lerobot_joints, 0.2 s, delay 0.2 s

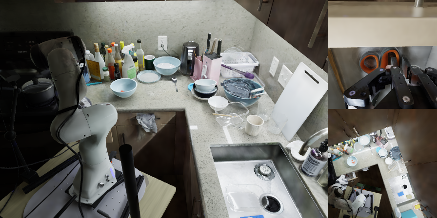R joints 60 39 -8 -136 -28 188 53, 288 414 -108, 14 14 -98, -50 87 5, 15. Camera -475 -581 919, 71 35 -61, 45 -89 0
{"j1.pos": 59.6, "j2.pos": 39.1, "j3.pos": -8.4, "j4.pos": -136.4, "j5.pos": -27.7, "j6.pos": 187.6, "j7.pos": 52.9, "grip.pos": 17}

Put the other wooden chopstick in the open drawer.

{"j1.pos": 59.5, "j2.pos": 37.8, "j3.pos": -8.3, "j4.pos": -137.1, "j5.pos": -27.8, "j6.pos": 187.0, "j7.pos": 52.8, "grip.pos": 17}
